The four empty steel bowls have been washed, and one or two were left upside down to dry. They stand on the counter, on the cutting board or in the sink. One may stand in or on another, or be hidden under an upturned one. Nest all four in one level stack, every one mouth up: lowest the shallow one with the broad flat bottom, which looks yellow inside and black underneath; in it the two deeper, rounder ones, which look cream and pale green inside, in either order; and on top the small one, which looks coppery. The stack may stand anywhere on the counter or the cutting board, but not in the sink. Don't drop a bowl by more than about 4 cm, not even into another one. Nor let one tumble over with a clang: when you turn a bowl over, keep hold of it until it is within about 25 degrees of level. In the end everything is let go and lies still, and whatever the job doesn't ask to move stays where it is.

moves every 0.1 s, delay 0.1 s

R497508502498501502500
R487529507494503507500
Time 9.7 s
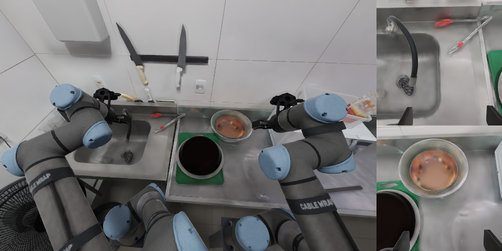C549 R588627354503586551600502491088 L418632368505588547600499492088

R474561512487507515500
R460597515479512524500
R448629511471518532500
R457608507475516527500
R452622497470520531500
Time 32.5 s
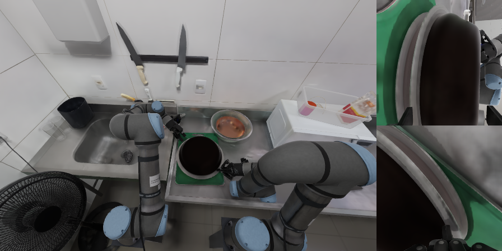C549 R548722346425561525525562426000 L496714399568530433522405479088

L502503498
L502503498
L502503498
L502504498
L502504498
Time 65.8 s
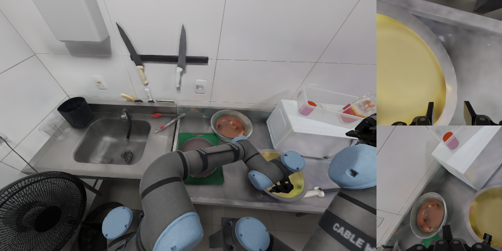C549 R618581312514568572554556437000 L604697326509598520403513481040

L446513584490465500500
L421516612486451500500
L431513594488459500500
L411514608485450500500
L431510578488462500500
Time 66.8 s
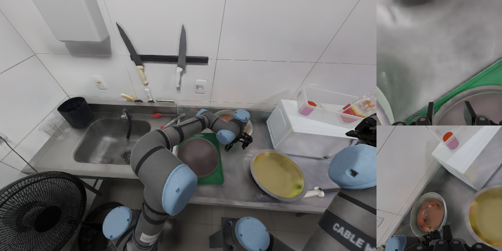C549 R618581312514568572554556437000 L565703375501600500446501416040

L417507556488460499500
L392508565485448499500
L373507567483440499500
L394506553486450499500
L383505551484445499500
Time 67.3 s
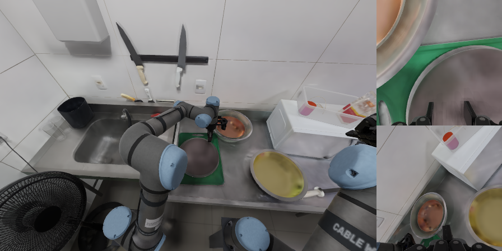C549 R618581312514568572554556437000 L535705396505599488495488401040

L382504544484444499500
L382503538483444499500
L393502531484449499500
L416501521487460499500
L445500512492474499500
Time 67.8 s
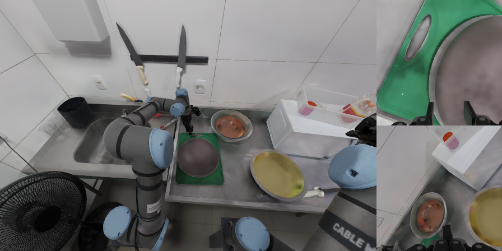C549 R618581312514568572554556437000 L501707410516596477547472416040

L467500506495485499500
L483500502497492499500
L492500500499496500500
L496500499
L498500499
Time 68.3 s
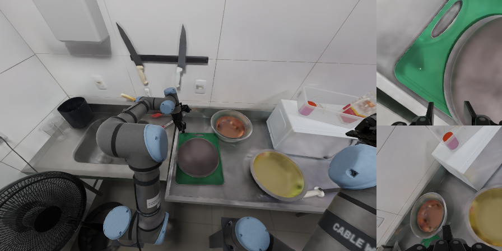C549 R618581312514568572554556437000 L490706412521595475561468427040

hold
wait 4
R501508509500498502500
R500529533497495507500
R494564568493491515500
R479606605487486524500
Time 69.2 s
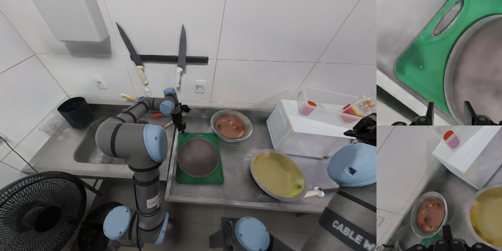C549 R618584315512569572553557437000 L489706412521595476562468428040

R479595592488488522500
R480574569490491517500
R460601578486488520500
R466580558489491515500
R436626576481487522500
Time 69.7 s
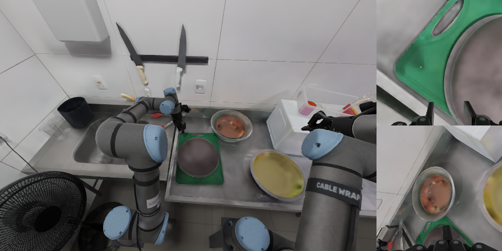C549 R613610340489576564549560437000 L489706412521595476562468428040

R445602558484489518500
R412642559476486522500
R428612541480489517500
R443585526485492512500
R419612516478490514500
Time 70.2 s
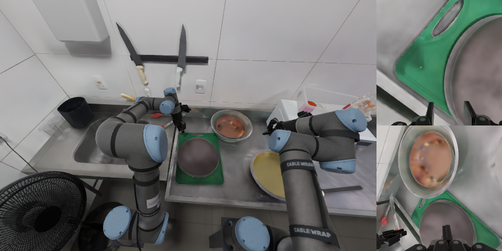C549 R594644359466582546545557431000 L490706412521595476561468428040

R436587509483493511500
R407623495474490514500
R426597491479492511500
R410617472473490511500
R432588474479492508500
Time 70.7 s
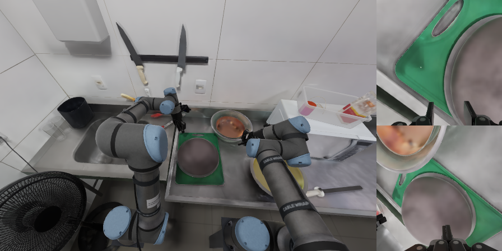C549 R572675362452584524545548424000 L490706412521595476561468428040

R426597458475491507500
R431591450475492505500
R442577452478493504500
R459555462484495502500
R475533475490497501500
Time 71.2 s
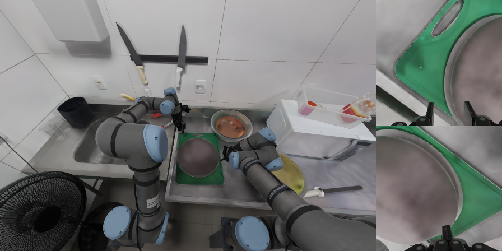C549 R550702350444583499549532419000 L490706412521595476561468428040

R487517486495498501500
R494508493
R497504496
R498502498
hold
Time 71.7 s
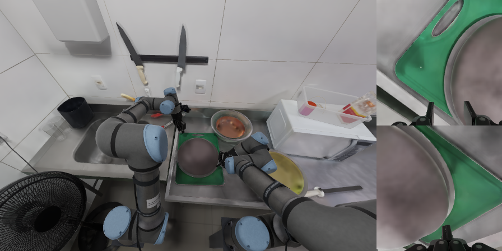C549 R546708346444582493550527418000 L490706412521595476562468428040

hold
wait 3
R500505501502502501500 L500506500
R500510501504503503500 L500512499
R500514500506505505500 L500517499
R499518500507506506500 L500521498
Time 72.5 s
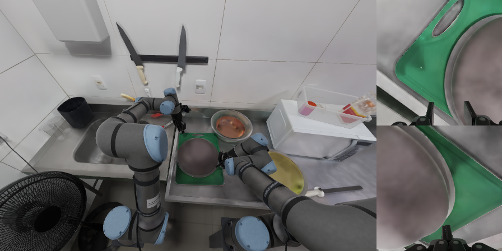C549 R545709346443582494549529418000 L490707412521595476562468428040

R499519500507506506500 L499523498
R499520500508506507500 L499524498
R499520500508506507500 L499524498
R499520499508507507500 L499524498
R499520499508507507500 L499524498
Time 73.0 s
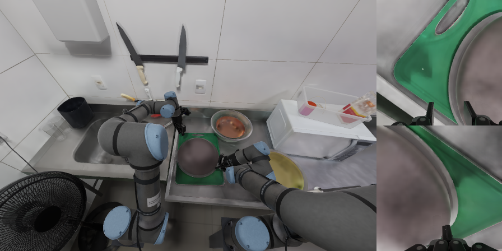C549 R545715346437578504542538418000 L489714412521595476562468428040

R499520499508507507500 L499524498
R499516499506505505500 L499519499
R499515499506505505500 L499518499
R499514500505504505500 L499517499
R500512500505504504500 L499515499
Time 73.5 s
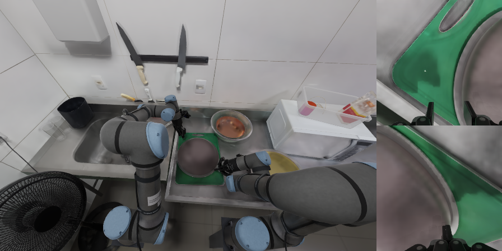C549 R544721346433573514534547419000 L489720411521595476562468428040

R500512500505504504500 L499515499
R500512500505504504500 L499514499
R500511500504504504500 L499514499
R500510500504503504500 L499512499
R499510500503503503500 L500511498
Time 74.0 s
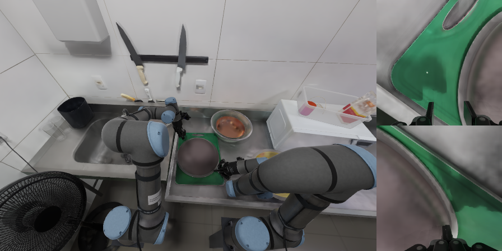C549 R544724346431569520529552420000 L489724411521595476562468428040

R499509500503503503500 L501509497
R499509501503503503500 L501508497
R499508501503503503500 L501507497
R499507501503502503500 L502507497
R499506501502502502500 L502506497
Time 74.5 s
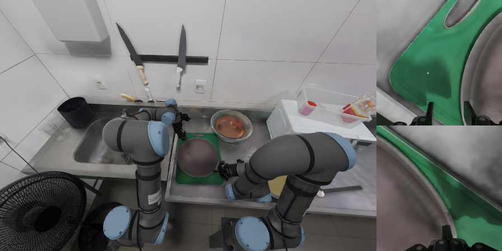C549 R544727346429566524525556421000 L489727410521595476562468428040

R499505502 L502504497
R498504502 L502503497
R498504503 L503502497
R497503503 L503502497
R498503503 L503502497
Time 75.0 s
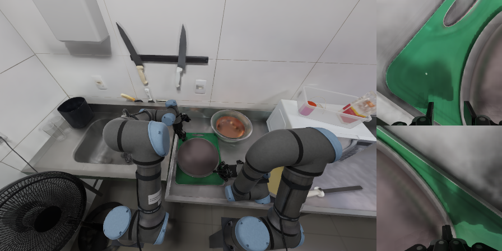C549 R543729346428565526523558422000 L490728410521595476562468428040

R498502503 L503501497
R498502503 L502501497
R498502503 L502501498
R499502502 L502500498
R499501502 L502500498
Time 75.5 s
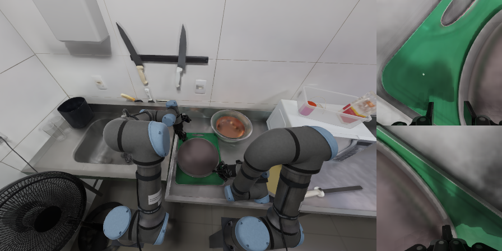C549 R543729347428565526523558422000 L490729409521595475562468428040

L503500497
L503500497
L503500497
L503500497
L503500497
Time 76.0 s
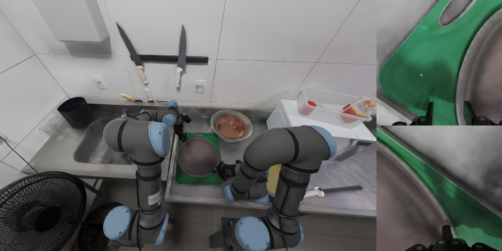C549 R542730347428565526523557421000 L491729408521595476562468428040

L502500497
L502500497
L502500497
L502500497
L502500497
L502500497
L502500497
L502500497
L502500497
L503495496494500495500
L503489496490500491500
L504484495485500487500
